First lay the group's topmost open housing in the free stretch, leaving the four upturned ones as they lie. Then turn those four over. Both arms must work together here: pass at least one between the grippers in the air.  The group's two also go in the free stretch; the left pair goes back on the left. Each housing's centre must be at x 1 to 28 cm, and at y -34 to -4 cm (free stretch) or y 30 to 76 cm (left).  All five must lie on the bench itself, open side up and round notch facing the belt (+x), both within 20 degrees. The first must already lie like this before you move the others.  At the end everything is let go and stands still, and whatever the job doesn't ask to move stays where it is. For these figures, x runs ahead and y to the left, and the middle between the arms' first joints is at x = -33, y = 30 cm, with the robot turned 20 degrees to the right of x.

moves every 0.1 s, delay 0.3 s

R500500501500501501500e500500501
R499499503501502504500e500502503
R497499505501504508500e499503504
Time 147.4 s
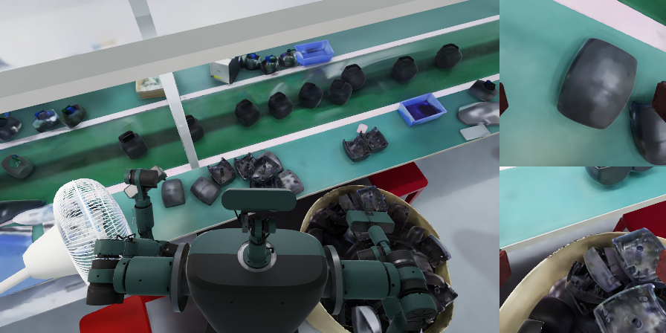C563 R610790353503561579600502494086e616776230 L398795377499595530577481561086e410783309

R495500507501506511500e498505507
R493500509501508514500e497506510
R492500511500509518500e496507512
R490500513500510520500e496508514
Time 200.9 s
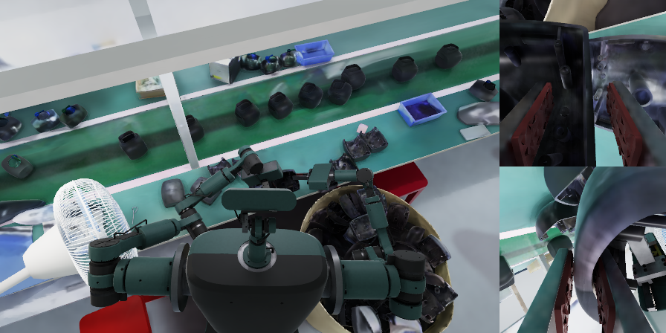C563 R546792386410539518463451421011e619781302 L523799378539592495408538490031e444754333

L500500500500500500469
L501500500500500500469
L500500500500500500484
hold
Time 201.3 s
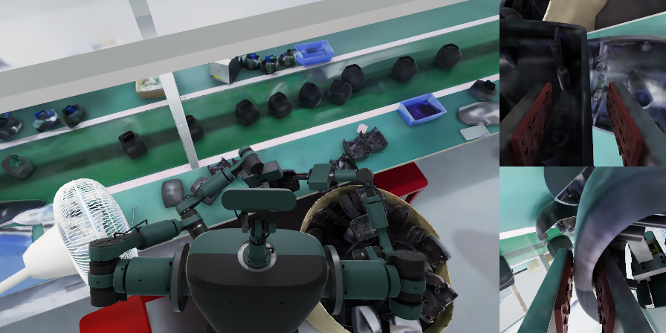C563 R546792386410539518463451421011e619781302 L523799378538592495408538490016e445754333

hold
hold
hold
hold
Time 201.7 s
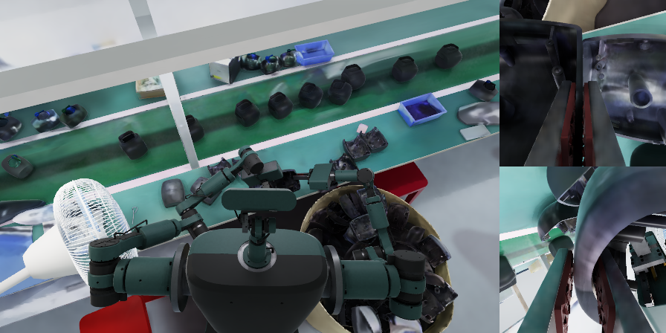C563 R547792386410539518463451421011e619781302 L523799378538592495408538490003e445754333

hold
hold
R500501500500500500520
R500500500500500500520
R500500500500500500512
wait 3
R506498499
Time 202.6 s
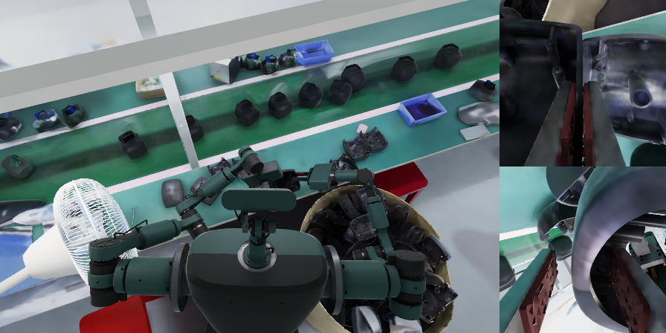C563 R546792386410539518463451421030e619780302 L523799378538592495408538490003e445754333

R510496498
R511495498
R510496499
R509496499
R508497498
R508497499
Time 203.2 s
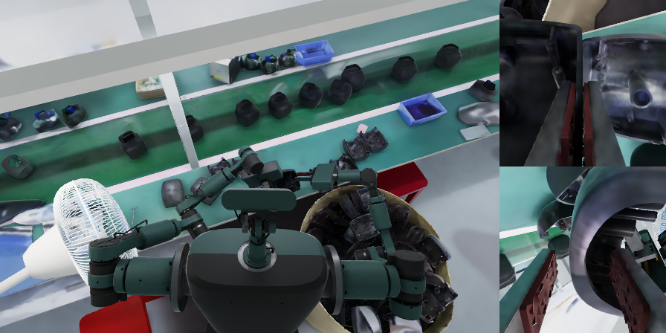C563 R550790385410539518463451421030e621780302 L523799378538592495408538490003e445754333

R507497499
R505499499
R502493500500500500540
R500488500500500500540
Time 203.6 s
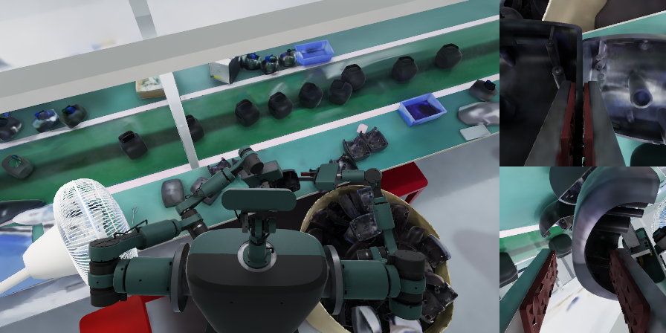C563 R553789384410539518463451421030e623780301 L523799378538592495408538490003e445754333

R500486500500500500525
R500486500500500500507
R500492500
R500498500
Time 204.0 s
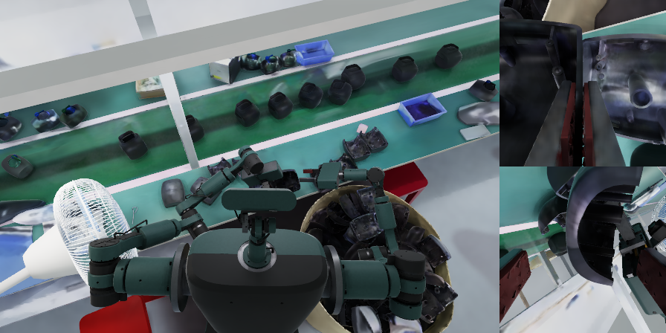C563 R553785384410539518463451421066e623779302 L523799378538592495408538490003e445754333

hold
hold
hold
L502501500499499500498e501499500
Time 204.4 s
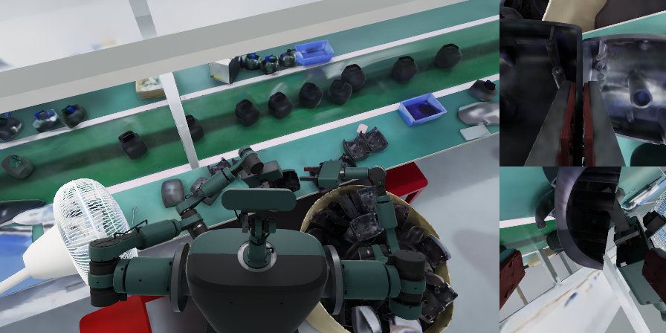C563 R553782384410539518463451421070e624779303 L523799378538592495408538490003e445754333

L506502501498496499498e501499500
L510504501497492497498e500501499
L515506502496488495498e499502499
L519508502494485494498e500502498
L522509502492482493498e501502498
L525510503491480492498e501502498
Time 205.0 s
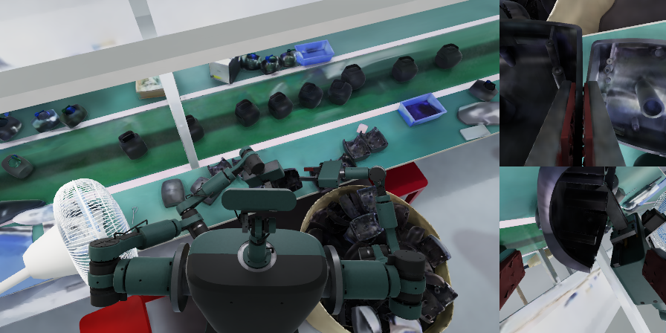C563 R553782384410539518463451421070e624779303 L528800378543590496412541478003e445754332

L526511503490478492498e501502498
L526511503488477491498e501502498
L526510504487476490498e501502498
L525510506485475489498e501502497
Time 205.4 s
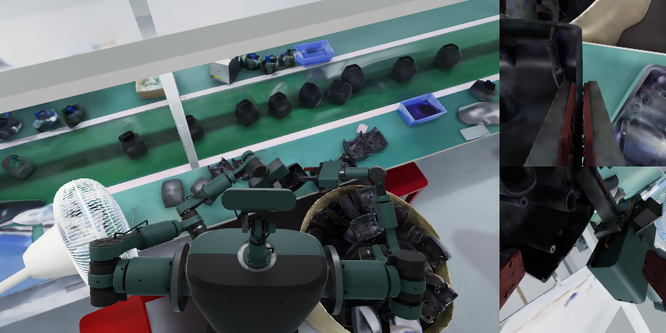C563 R553782384410539518463451421070e624779303 L536804380552585498425544451003e445755332

L524510506485475489498e501502497
L522509506484475489498e501503497
L519508507484476489498e501503497
L516508508484477489498e501502498
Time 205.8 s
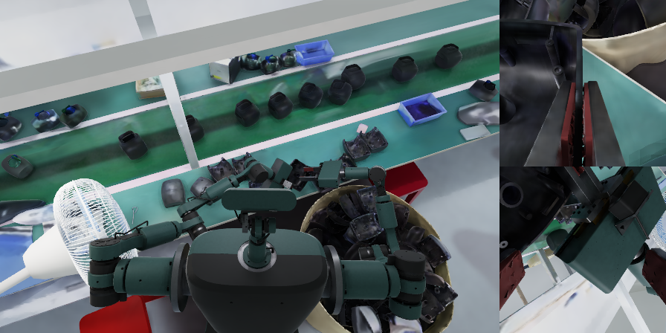C563 R553782384410539518463451421070e624779303 L548809382566575503461537415003e446756331

L514508508485478490498e501502498
L511507508486480490498e501502498
L508506508487483491498e501502498
L506505507489486492498e501501498
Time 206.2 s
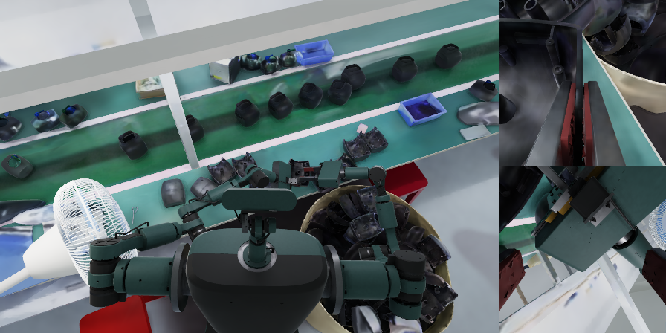C563 R553782384410539518463451421070e624779303 L555813385574566511499517401003e446757330

L505503506491488494498e500501499
L503502504494491495498e500501499
L501502502497496497498e500501499
Le501500500
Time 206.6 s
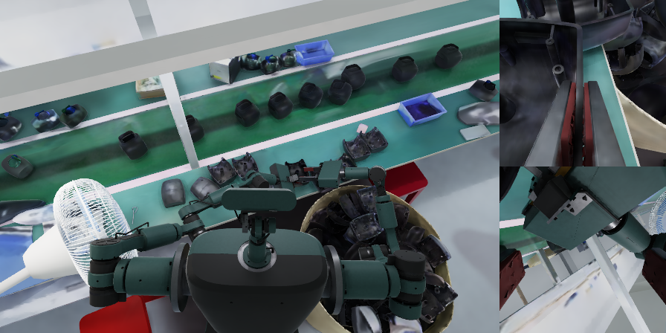C563 R553782384410539518463451421070e624779303 L558815388579559517523498403003e446757329

hold
hold
hold
hold
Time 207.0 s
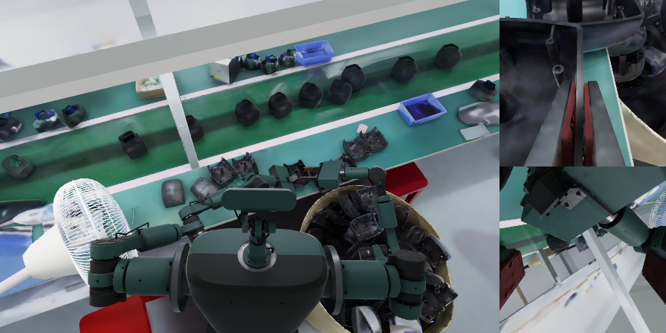C563 R553782384410539518463451421070e624779303 L558816388579558518526494404003e446758329

hold
L500505500
L500512500
L500510500
L501503501500499500524
L500501500500499500524
L500501500500500500514
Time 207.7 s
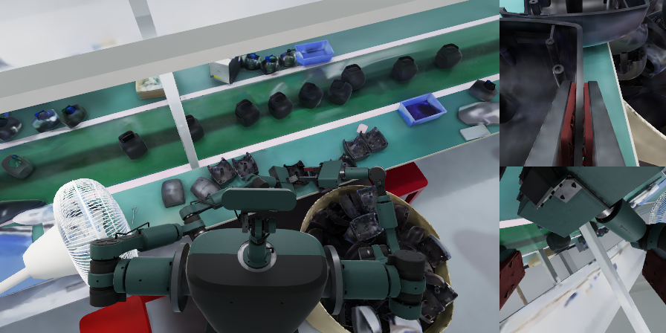C563 R553782384410539518463451421070e624779303 L559819388580558518525495403003e447757329

hold
hold
hold
L499494499
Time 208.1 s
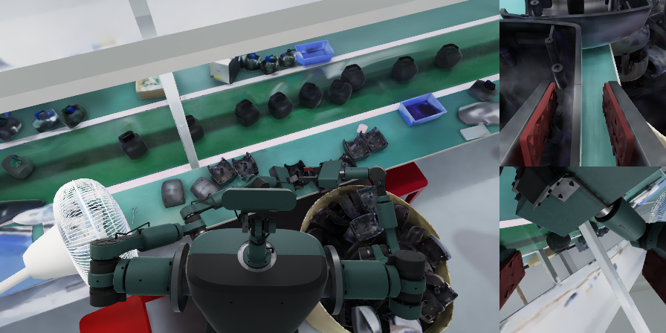C563 R553782384410539518463451421070e624779303 L559819388579558518526495404026e448756329

L498488499
L497487499
L496488499
L497489500
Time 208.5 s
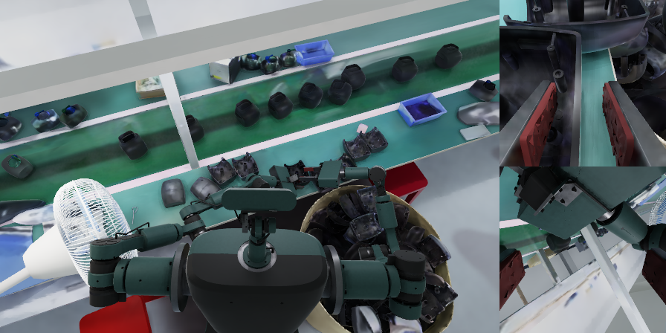C563 R553782384410539518463451421070e624779303 L559815389580557519526495404026e447758329

L497489500500500500540
L498487499500500500540
L497488499500500501537
L497488500500500501519
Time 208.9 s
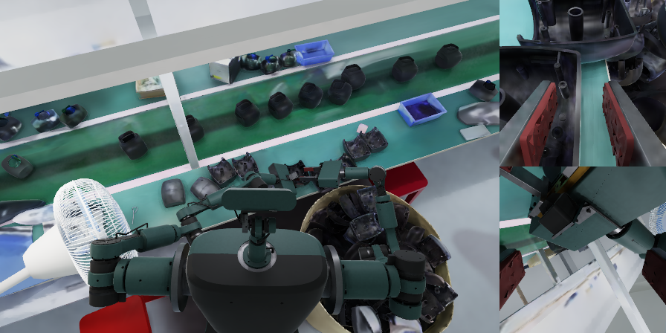C563 R553782384410539518463451421070e624779303 L558811388580557519526495404033e444760328

L497487500
L497487499e501504495
L499493500e503503495
hold
